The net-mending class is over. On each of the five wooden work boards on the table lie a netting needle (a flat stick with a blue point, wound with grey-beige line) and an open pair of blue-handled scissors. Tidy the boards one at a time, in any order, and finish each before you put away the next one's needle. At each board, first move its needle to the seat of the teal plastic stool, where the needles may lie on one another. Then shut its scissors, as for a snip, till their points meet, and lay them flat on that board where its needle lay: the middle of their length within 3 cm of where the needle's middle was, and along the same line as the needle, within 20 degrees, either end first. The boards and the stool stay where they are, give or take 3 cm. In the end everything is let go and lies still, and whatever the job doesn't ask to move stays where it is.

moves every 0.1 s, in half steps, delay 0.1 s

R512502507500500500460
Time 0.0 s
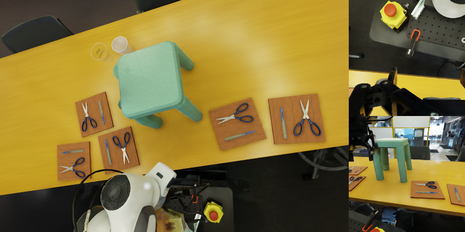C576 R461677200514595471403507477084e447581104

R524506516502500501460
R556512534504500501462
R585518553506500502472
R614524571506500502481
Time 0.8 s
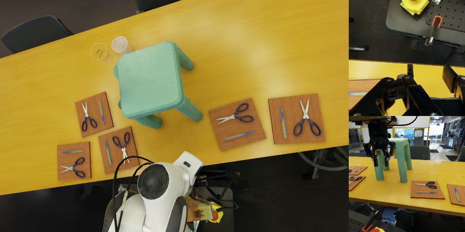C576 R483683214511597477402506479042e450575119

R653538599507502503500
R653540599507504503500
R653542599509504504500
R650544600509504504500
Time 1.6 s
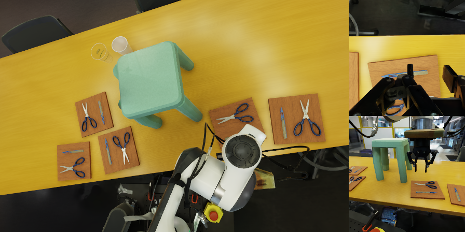C576 R523695239505599489401504487042e460575157

R652560601511504504500
R650564600509504504500
R651568598509504504500
R649576599509502504500
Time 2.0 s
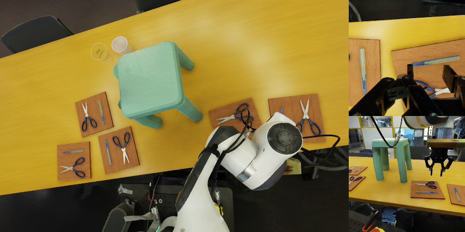C576 R542703251502600494400502491042e468583175

R646582600509502504500
R635590596507500503500
R626596591506500502500
R605596578
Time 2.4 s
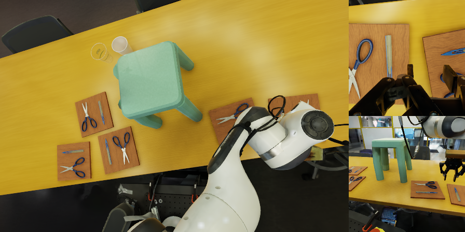C576 R561715262502600498400501494042e479597190

R587596569
R563584554502496505500
R546574543502496505500
R531554531503496503500
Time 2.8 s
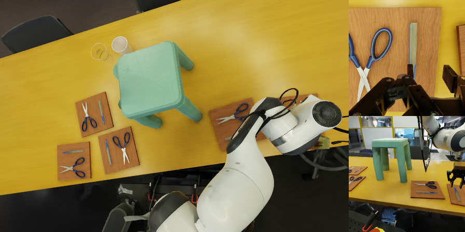C576 R571729268502600498400501494042e487611198

R519538522
R513518518503498503500
R509504516505498504500
R508496514505498504500
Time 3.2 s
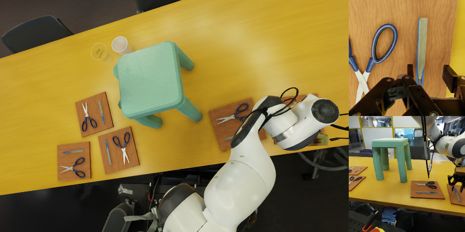C576 R573734270501600498400501494042e490616200

R507494511505498504500
R505496508
R503498508
R502498505
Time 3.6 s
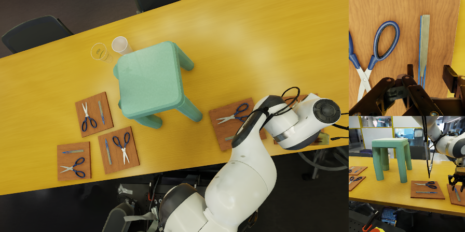C576 R573733271501600499400501493042e490617200

hold
hold
hold
hold
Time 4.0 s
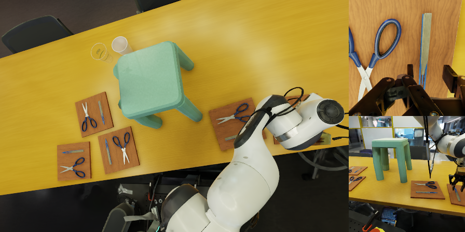C576 R574733271500600500400500493042e491617200

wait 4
R503506499
R504510500
R504512500
R506516500
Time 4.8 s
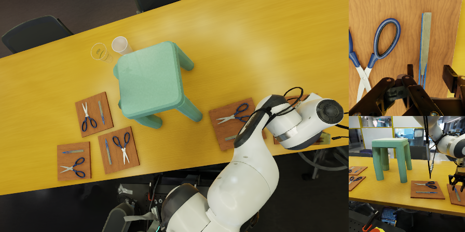C576 R574734271499600500400499493042e491618200

R507518503
R507516503
R507516503
R505514504
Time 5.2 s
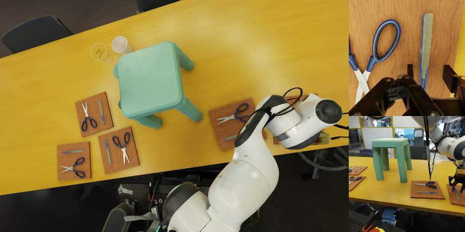C576 R574737271499600499400499493042e492619201

R505514504
R505514504
R507514505
R507516505
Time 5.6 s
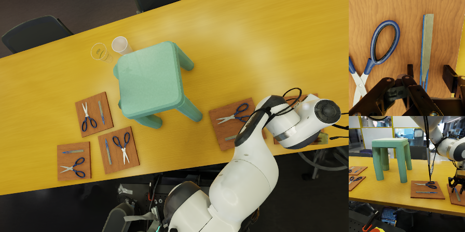C576 R573738271498600499400498493042e492620201

R509516505
R509516505
R509518505
R509522505
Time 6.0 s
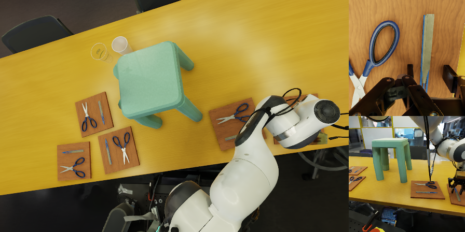C576 R574739271498600499400498493042e492621201

R509526505
R509530505
R507534505
R507538505
R500500500500500500500
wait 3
R500502500501500498460
R500502500501500496460
R500504500501500496462
R497506497501500496472
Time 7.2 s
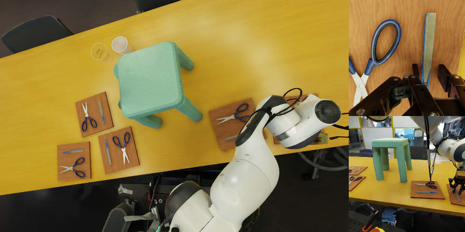C576 R574739271499600499400499493019e492621201

R495508496501500498482
R493508495501500498489
R493490495501500498490
R493474495501500498490
R484440498
R472406500
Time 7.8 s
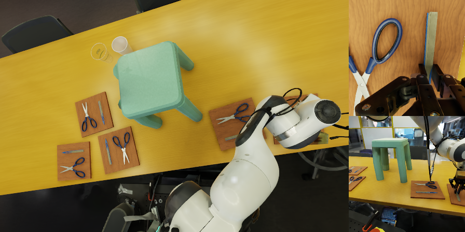C576 R574738272499600500400499493011e492619201

R447364505
R420336508
R394324509496502500490
R378324505
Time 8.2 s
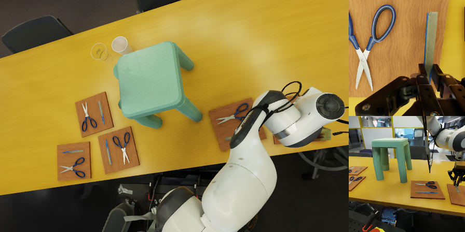C576 R567720277500600502400500490011e486610198

R371332502494502500490
R368342499
R368350499496502499490
R368358499496502499490
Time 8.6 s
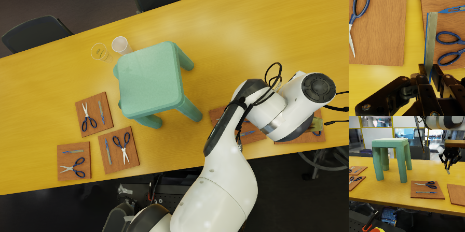C576 R548697283499600501401499488011e476597192

R365364500496502499490
R362368503496502499490
R358374508496500499490
R356378512
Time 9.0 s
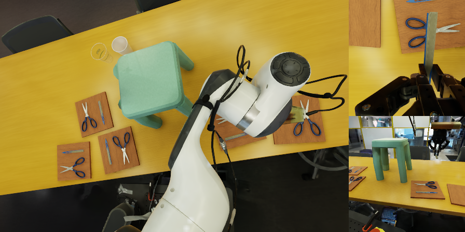C576 R527678288499600501401499485011e467588185

R354386513496502499490
R355392516497502497490
R353398521
R353404526497502497490
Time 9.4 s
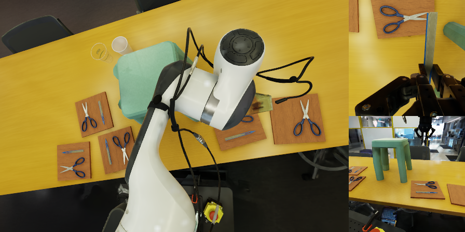C576 R503662293498600501402499482011e460583181

R349414531
R348422534
R352438536497504497490
R357452538498504495490
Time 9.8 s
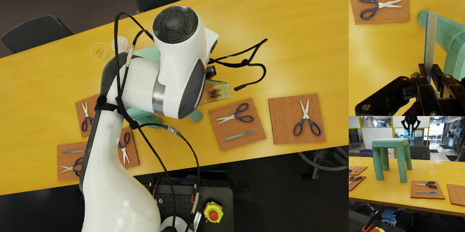C576 R477652299498600501402498480011e454582180

R373476535496506494490
R388498535496506494490
R420526530496508494490
R447546527498508495490
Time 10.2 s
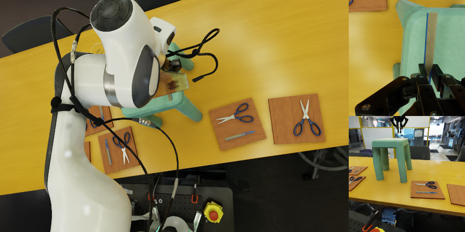C576 R456650303498600500402498478011e450583182

R480550520498508495490
R498548516500508496490
R509536510501508496490
R511526506501508496490
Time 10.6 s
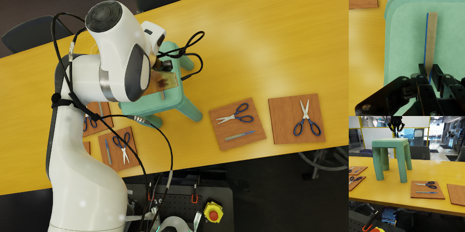C576 R452658305498600498402498479011e449585185

R509512504503508497490
R510504502503508497490
R510498502503508497490
R510498502503508497490
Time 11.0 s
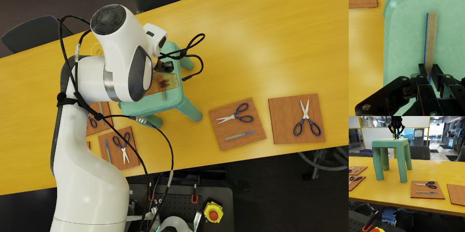C576 R453660305498600498402498479011e449585186

R510498502503508497490
R510498502501508496490
R509498499501506496490
R508498497
R505498498
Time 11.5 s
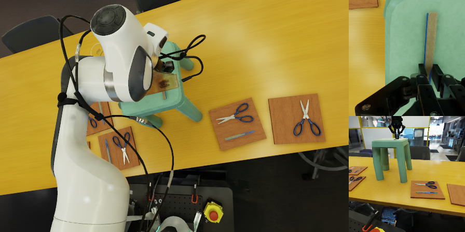C576 R453660306499600499402499482011e449585185

R503498497
R500498496
R498498495
R497498497
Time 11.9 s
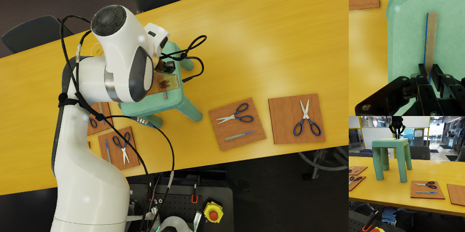C576 R454660306500600500402500482011e449585185

hold
hold
hold
hold
R500500500500500500514
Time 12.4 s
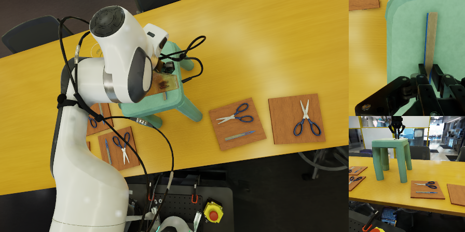C576 R454659305500600499402500482011e448585185

R500500500500500500512
R500484500500500500511
R500470500
R528446494500500500540
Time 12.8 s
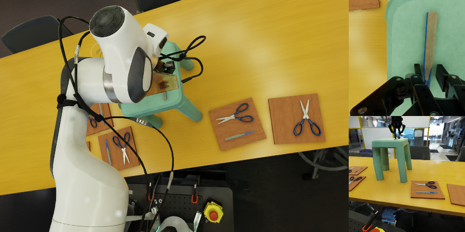C576 R454659305500600500402500482023e449585184

R554428488500500500540
R608442475497500501540
R648464464497498501540
R676498458497498503540
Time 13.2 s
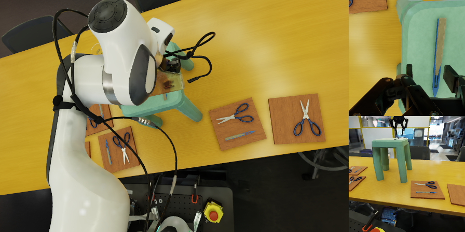C576 R466650303501600502401501485053e451583182

R684526454497498503530
R676548453500498504522
R666560458504498506512
R658570462508500507500
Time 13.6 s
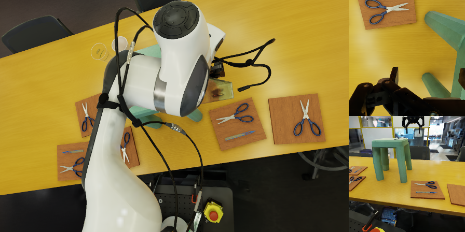C576 R496655296503600501401503488084e457583180

R655574465508500507500
R656580467510500508500
R656588473511500506500
R656596478511502506500
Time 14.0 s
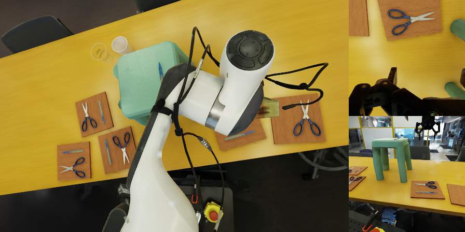C576 R521665288501600505400502491084e463584180

R657602480511502506500
R656608484511502504500
R658612485511502504500
R657616487509502504500
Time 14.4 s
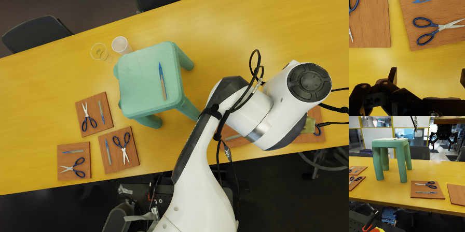C576 R545680282501600509400501496084e471588183

R656618489507502503500
R656622495507500503500
R656626499506500502500
R655634503506498502500
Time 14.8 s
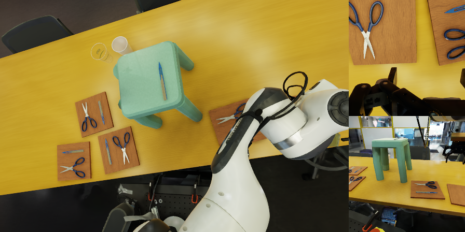C576 R566696275501599510400501500084e482598189

R652640506506498502500
R639642510506498502500
R628642512507496503500
R606634519507496503500
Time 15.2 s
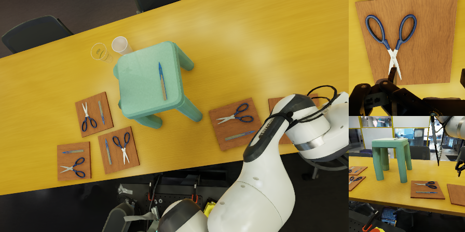C576 R586715270501600509400501503084e494612194

R590624521507494503500
R563608526507494503500
R542596529509494504500
R525576529509494504500
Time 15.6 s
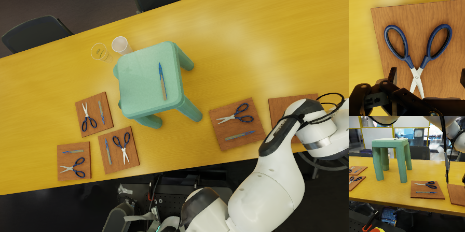C576 R596731269502600509400501503084e502627196

R517558528509494504500
R512538524509494504500
R509524523509494504500
R507516520509494504500
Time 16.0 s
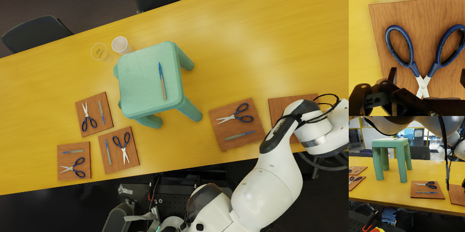C576 R597737271502600509400502502084e504633197

R508512518509496505500
R507514515509496505500
R505516515509496505500
R505514510507496505500
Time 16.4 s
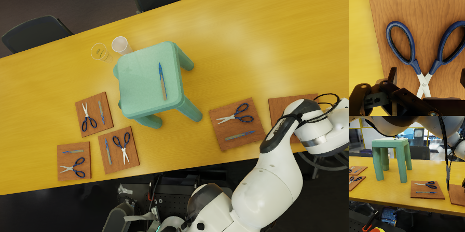C576 R597737272501599511400501502084e504634196

R503508508505496504500
R502500507
R498494506
R497494503
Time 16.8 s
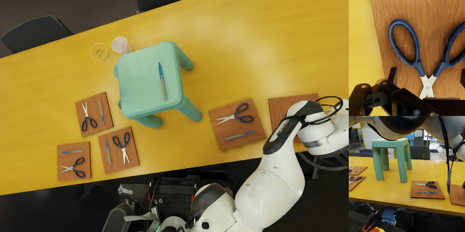C576 R598739273500599513400500500084e506637196

R496494500
R497498497
R497500497
R498502495
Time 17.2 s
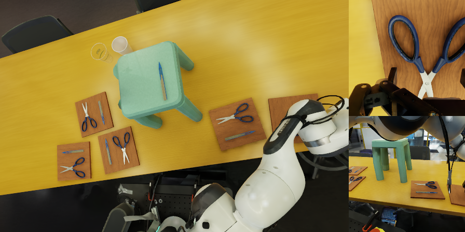C576 R598738273499599513400499500084e506637196

R497502497
R499502497
R499502497
R499500497
R499500497
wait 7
R499500497499502497460
R499500497497504497460
R501500498497504497460
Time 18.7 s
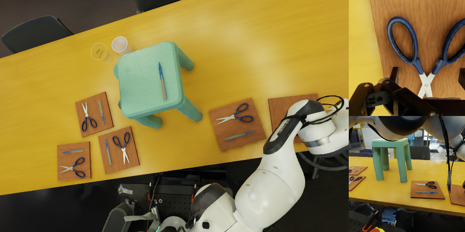C576 R597739273499599513400499500070e506637196

R502498501499504497460
R502498501499504497460
R503498499499502497460
R501500498498502499460
